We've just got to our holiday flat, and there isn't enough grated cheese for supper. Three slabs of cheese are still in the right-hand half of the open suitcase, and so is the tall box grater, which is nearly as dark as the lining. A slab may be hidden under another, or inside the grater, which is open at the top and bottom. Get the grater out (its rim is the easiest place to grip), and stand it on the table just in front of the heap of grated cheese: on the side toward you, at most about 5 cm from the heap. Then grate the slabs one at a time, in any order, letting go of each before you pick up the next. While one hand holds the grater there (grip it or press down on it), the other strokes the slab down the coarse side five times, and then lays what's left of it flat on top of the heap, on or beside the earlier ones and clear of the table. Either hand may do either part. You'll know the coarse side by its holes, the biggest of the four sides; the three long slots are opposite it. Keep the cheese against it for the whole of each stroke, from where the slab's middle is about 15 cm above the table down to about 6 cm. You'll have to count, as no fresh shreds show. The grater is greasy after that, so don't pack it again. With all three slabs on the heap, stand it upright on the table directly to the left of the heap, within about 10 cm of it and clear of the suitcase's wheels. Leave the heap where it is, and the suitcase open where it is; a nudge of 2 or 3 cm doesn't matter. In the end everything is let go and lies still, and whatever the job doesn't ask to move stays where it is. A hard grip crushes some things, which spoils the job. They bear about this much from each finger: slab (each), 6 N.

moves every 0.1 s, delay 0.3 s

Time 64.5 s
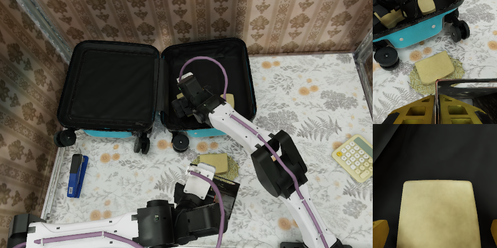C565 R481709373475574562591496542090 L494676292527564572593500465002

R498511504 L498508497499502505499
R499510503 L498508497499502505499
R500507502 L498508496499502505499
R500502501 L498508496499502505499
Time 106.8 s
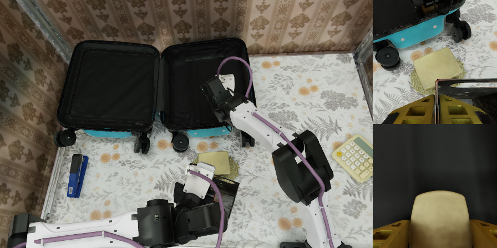C565 R514708369511579560599489496052 L493676292526564572594501465002

R515407443502470490500 L499508495498502504499
R519425428501468488500 L499508495498502504499
R521448418499467486500 L499508495498502504499
R522471412497467484500 L499508495498502504499
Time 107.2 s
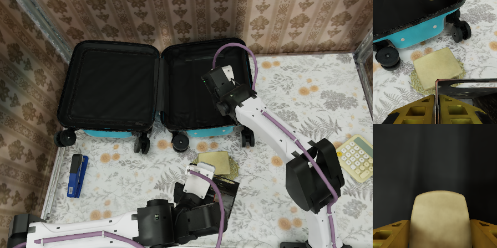C565 R516690363510579560596477514052 L493676292526564572594501465002

R523481412496467483500 L499508495498502504499
R524483412498468484500 L499508495498502504499
R525482413499469485500 L499508495498502504499
R526485413501470485500 L499508495498502504499
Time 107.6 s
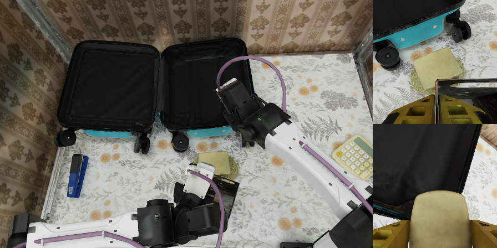C565 R524676340505579562583462541052 L493676292526564572594501465002

R527489414502472484500 L499508495498502504499
R525497415504474483500 L499508495498502504499
R523502416505476483500 L499508495498502504499
R515508419507476484500 L499508495498502504499
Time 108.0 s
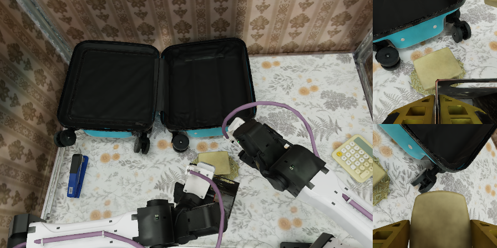C565 R530673313498579561559451565052 L493676292526564572594501465002

R510511422508476486500 L499508495498502504499
R503515426510476487500 L499508495498502504499
R499517430512477488500 L499508495498502504499
R489517436519477489500 L499508495498502504499
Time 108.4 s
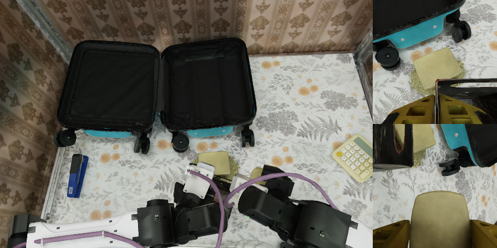C565 R529674285488577563523440577052 L493676292526564572594501465002

R480516440525476490500 L499508495498502504499
R463511460533480491500 L499508495498502504499
R448505479537483494500 L499508495498502504499
R442495504535490500500 L499508495498502504499
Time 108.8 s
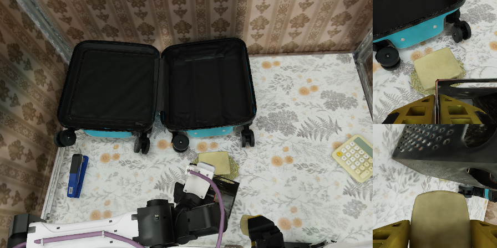C565 R521680257473571565483430570052 L493676292526564572594501465002

R438488513530491503500 L499508495498502504499
R451485521524495504500 L499508495498502504499
R463484522519496503500 L499508495498502504499
R476484519514497503500 L499508495498502504499
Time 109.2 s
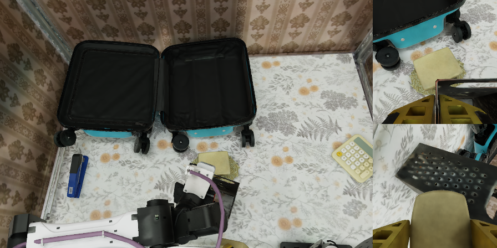C565 R506689249470550581459416537052 L493676292526564572594501465002

R485485517510498503500 L499508495498502504499
R495488517508499502500 L499508495498502504499
R503491517506500500500 L499508495498502504499
R505490513504500501500 L499508495498502504499
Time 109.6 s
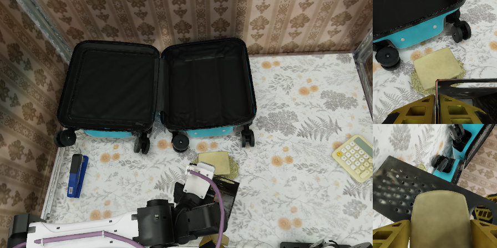C565 R495688255467537587459411521052 L493676292526564572594501465002

R505487509503500503500 L499508495498502504499
R504485506502500505500 L499508495498502504499
R505485505501501505500 L499508495498502504499
R505485505501501505500 L499508495498502504499
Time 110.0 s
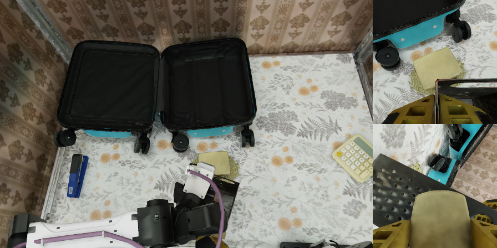C565 R494690258467533588456412517052 L493676292526564572594501465002

R506486505501501504500 L499508495498502504499
R506487505501501504500 L499508495498502504499
R505492505 L499508495498502504499
R504497503 L499508495498502504499
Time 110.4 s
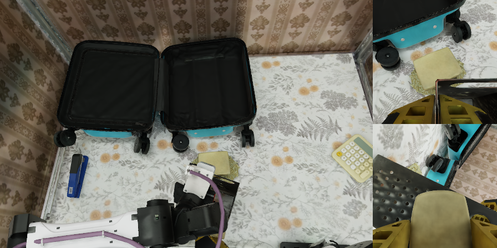C565 R494688258466533588457411516052 L493676292526564572594501465002

R503501502 L499508495498502504499
R502501501 L499508495498502504499
R502501500 L499508495498502504499
L499508495498502504499
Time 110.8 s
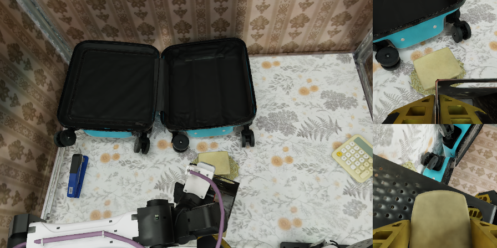C565 R495685259466531589461410516052 L493676292526564572594501465002

L499508495498502504499
L499508495498502504499
L499508495498502504499
L499508495498502504499
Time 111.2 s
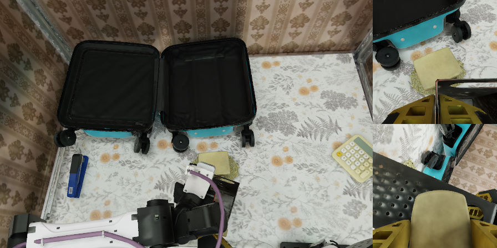C565 R495686260466531589460410516052 L493676292526564572594501465002

R496501506500498500500 L499508495498502504499
R493501512500497501500 L499508495498502504499
R496500517499498502500 L499508495498502504499
R496496515498499505500 L499508495498502504499
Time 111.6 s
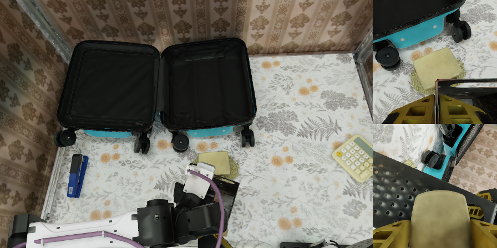C565 R496686260466531589460410516052 L493676292526564572594501465002

R493506507497499507500 L499508495498502504499
R492517504497501507500 L499508495498502504499
R492533503497502506500 L499508495498502504499
R491548502495502503500 L499508495498502504499
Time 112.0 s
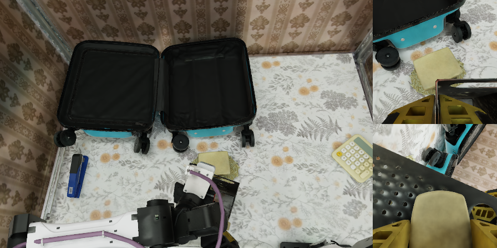C565 R497687264465531589458410515052 L493676292526564572594501465002

R493560501495501499500 L499508495498502504499
R495566500493500497500 L500508495498502504499
R501559500494500494500 L500508494498503504499
R507551502495501492500 L500508494498503504499
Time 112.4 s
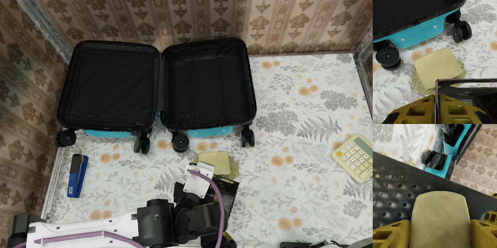C565 R496693265465527590463408513052 L493676292526564572594501465002

R509529499497501489500 L500508494498503504499
R512512497498500485500 L499508494498503504499
R510476499498499488500 L499508494498502504499
R508442502500498491500 L499508494498502504499
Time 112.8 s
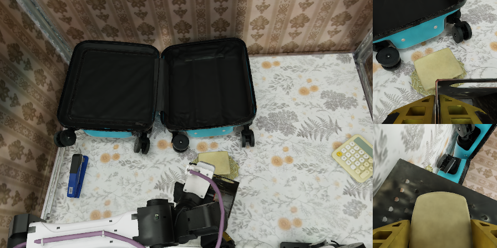C565 R496705265466527590459409512052 L493676292526564572594501465002

R502435505499499500500 L499508494498502504499
R495438507500499508500 L499508494498503505499
R493474506500500507500 L499508494498503505499
R492502504500501505500 L499508494498503505499
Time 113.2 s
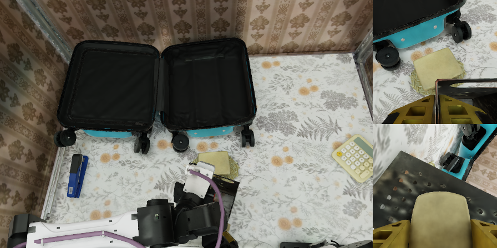C565 R498699264467533589455412517052 L493676292526564572594500466002

R491522502500502505500 L499508494498503505499
R491537501499502504500 L499508494498503505499
R492552501499502501500 L499508494498503505499
R495559500497501499500 L499508494498503505499
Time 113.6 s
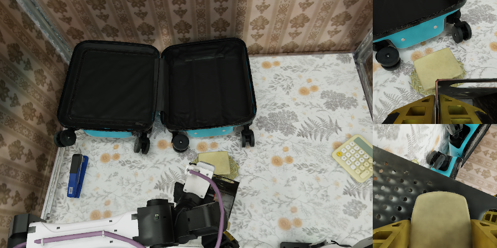C565 R497690265465533588460410517052 L493676292526564572594500466002

R500554500496501496500 L499508494498503505499
R506548502496501494500 L499508494498503505499
R509526499498501490500 L499508494498503505499
R513511497499500487500 L499508494498503504499
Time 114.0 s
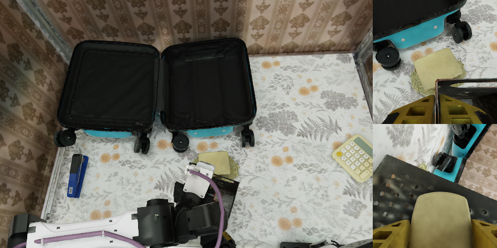C565 R496701265466529590459410514052 L493676292526564572594500466002

R511476498499500488500 L499508494498503504499
R509443499500499491500 L499508494498503504499
R502435498499499500500 L499508494498503505499
R493438495499499508500 L499508494498503505499
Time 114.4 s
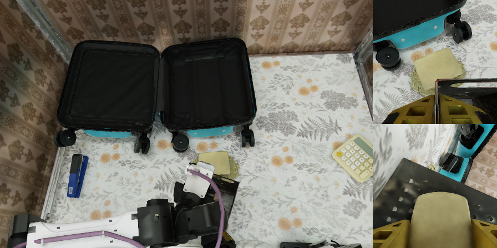C565 R497705265468529590457411514052 L493676292526564572594500466002

R493466495500499505500 L499508494498503505499
R495488496 L499508494498503505499
R497496496 L499508494498503505499
R495496496 L499508494498503505499
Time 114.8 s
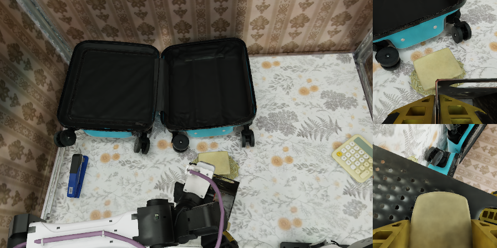C565 R497688265467531589460410516052 L493676292526564572594500466002

R494495495 L499508494498503505499
R494495495 L499508494498503505499
R494495495 L499508494498503505499
R495497496 L499508494498503505499
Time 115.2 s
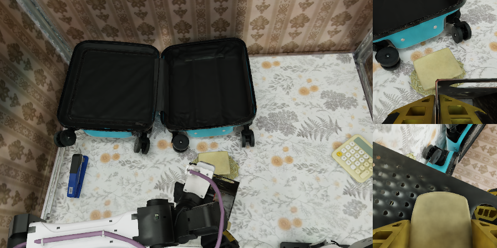C565 R498687265468531590458411516052 L493676292526564572594500466002

R497499498 L499508494498503505499
L499508494498503505499
L499508494498503505499
L499508494498503505499
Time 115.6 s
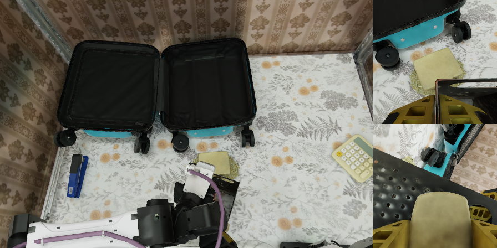C565 R496686264467531589459410516052 L493676292526564572594500466002

L499508494498503505499
R497500506499499502500 L499508494498503505499
R494499512499497503500 L499508494498503505499
R497510511498499505500 L499508494498503505499
R500521509497500505500 L499508494498503505499
R498537502496500503500 L499508494499503505499
R498551501496500501500 L499508494498503505499
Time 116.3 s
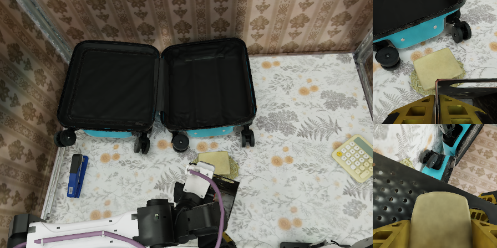C565 R496686265465530589460410515052 L493676292526564572594500466002

R498560501496500497500 L499508494498503505499
R500562501496500497500 L499508494498503505499
R505553502497501496500 L499508494499503505499
R510545504498502495500 L499508494498503505499
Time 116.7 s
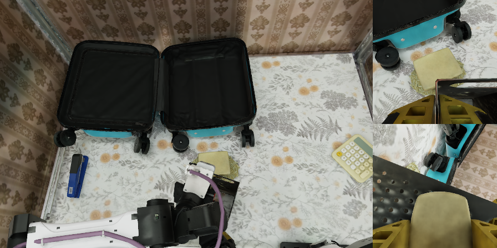C565 R495694265464530589461409515052 L494676292526564572594500466002

R513521502500502492500 L499508494498503505499
R514503499501501489500 L499508494498503505499
R511464502502500493500 L499508494499503505499
R508432505502499497500 L499508494499503505499
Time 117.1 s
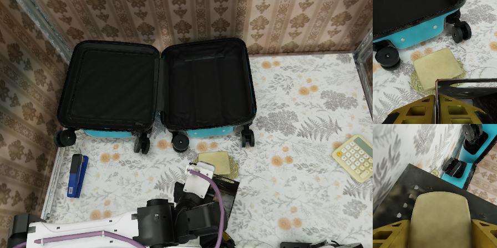C565 R496708265467531589455412514052 L494676292526564572594500466002

R504428508499499505500 L499508494498503505499
R500441509498500509500 L499508494498503505499
R501485508499501504500 L499508494498503505499
R500516507499502501500 L499508494498503505499
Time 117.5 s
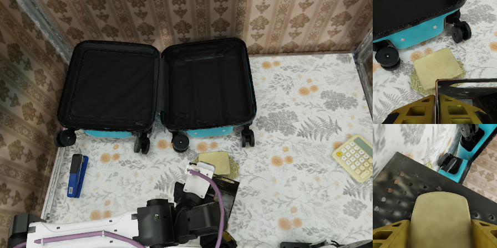C565 R496697265467532589455412515052 L494676292526564572594500466002

R499537503 L499508494499503505499
R499552502498501499500 L499508494499503505499
R501559502498501497500 L499508494498502505499
R501558501497501498500 L499508494498502505499
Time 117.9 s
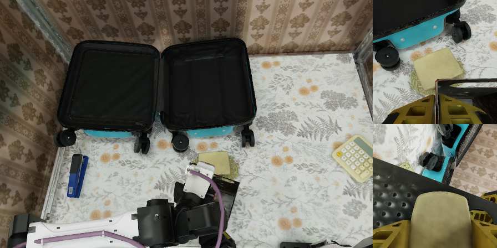C565 R495687265463531588464408517052 L494676292526564572594500465002

R505550502498501497500 L499508494498502505499
R511544504498502495500 L499508494499502505499
R514522502500501492500 L499508494498502505499
R515503499502501489500 L498508495498502505499
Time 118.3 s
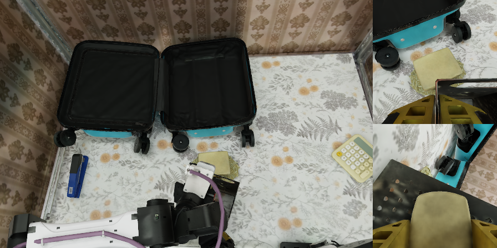C565 R495703265466532589457411515052 L494676292526564572594500465002

R512466501502500493500 L499508494498502505499
R509433505502499496500 L499508494499502505499
R504429508499499505500 L499508494498502505499
R500442509498500509500 L499508494498502505499
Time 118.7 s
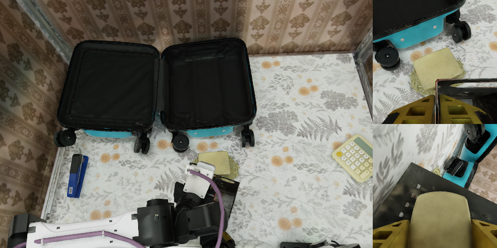C565 R496707265468532589453413514052 L494676292526564572594500465002

R501486508499501504500 L499508494499502505499
R500517507499501500500 L499508495499502505499
R499537504 L499508495498502505499
R499552502498501499500 L499508494498502505499
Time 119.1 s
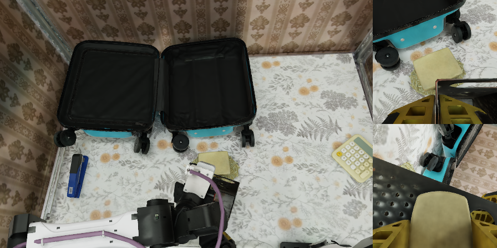C565 R495686265463531588464408517052 L494676292526564572594500465002

R500559501498501497500 L499508494498502505499
R501559501497501497500 L499508494499502505499
R506550503497501497500 L499508494499502505499
R512544505498502495500 L499508495498502505499
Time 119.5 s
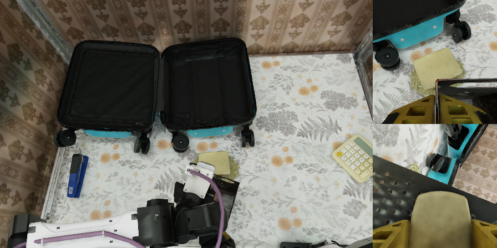C565 R495695265464531588461409516052 L494676292526564572594500465002

R507523497498501497500 L499508495498502505499
R501509489498500498500 L499508495499502505499
R500504490497500499500 L499508494499502505499
R501504493497500498500 L499508494498502505499
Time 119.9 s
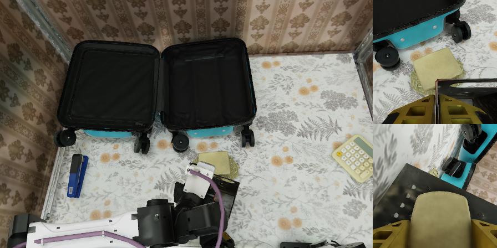C565 R496707266467531589456411515052 L494676292526564572594500465002

R506508500498501496500 L499508495498502505499
R508510502499501495500 L499508495498502505499
R506510501499500495500 L499508494498502505499
R505510501499500496500 L499508494498502505499
